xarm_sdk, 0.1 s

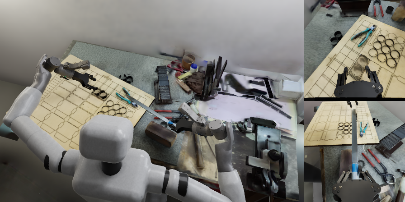R 328 -181 151, 27 78 -56, 94 -35 -3, 19. L 517 301 112, 20 -67 -71, -96 -29 0, 55. Camera -220 -187 1194, 53 10 -84, 20 -98 0
right.set_servo_cartesian([328.4, -181.0, 150.8, -176.8, -56.0, 67.0])
right.set_gripper_position(223)
left.set_servo_cartesian([516.9, 300.7, 112.1, 179.9, -44.5, -72.9])
left.set_gripper_position(644)

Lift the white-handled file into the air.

right.set_servo_cartesian([329.5, -181.1, 158.2, -179.6, -49.5, 72.8])
right.set_gripper_position(0)
left.set_servo_cartesian([516.8, 300.7, 111.9, 179.9, -44.5, -72.9])
left.set_gripper_position(650)
